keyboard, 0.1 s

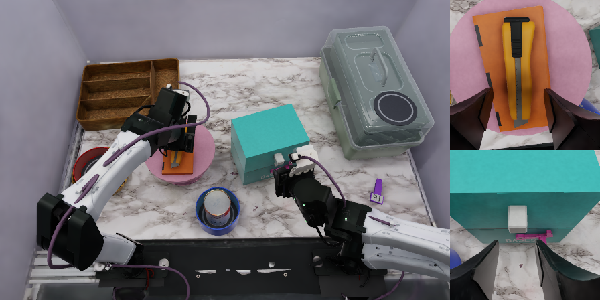R 151 791 376, -29 27 92, 95 0 30, 42. L -145 788 462, 7 82 56, 99 0 -13, 61. Camera 956, -1 88 48, 100 1 0

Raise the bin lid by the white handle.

L> x1
